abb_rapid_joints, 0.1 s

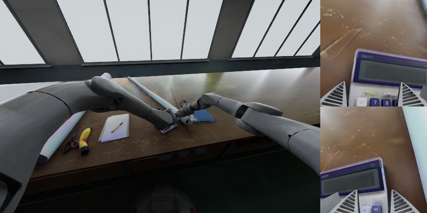R joints 13 -30 -70 -47 68 -47 32, 684 -69 41, 28 62 -73, 50 -75 -44, 48. L joints -38 9 127 -96 -164 -53 53, 621 28 40, 60 15 -79, 54 -80 26, 81. Base. Camera 52 27 639, 81 0 -59, 0 -100 0
T_ROB_R: MoveAbsJ [13.0,-29.7,-70.3,-46.9,68.0,-46.8,32.3], vmax, fine, tool0;
T_ROB_R: g_MoveTo 48.2;
T_ROB_L: MoveAbsJ [-38.0,9.2,127.2,-96.1,-163.6,-53.3,53.4], vmax, fine, tool0;
T_ROB_L: g_MoveTo 80.7;
Set_base [0.0,0.0,0.0];

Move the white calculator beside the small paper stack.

T_ROB_R: MoveAbsJ [12.9,-29.5,-70.4,-46.6,67.8,-46.5,32.5], vmax, fine, tool0;
T_ROB_R: g_MoveTo 48.1;
T_ROB_L: MoveAbsJ [-37.7,9.2,127.2,-95.8,-163.5,-53.3,53.3], vmax, fine, tool0;
T_ROB_L: g_MoveTo 82.4;
Set_base [-0.1,0.1,0.0];
